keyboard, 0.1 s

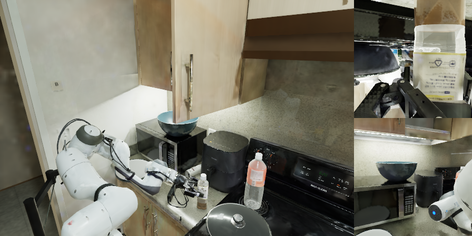R 146 746 890, 92 28 -27, 28 0 96, 64. Camera 858, 0 33 94, 100 0 0

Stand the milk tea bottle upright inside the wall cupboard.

> x41
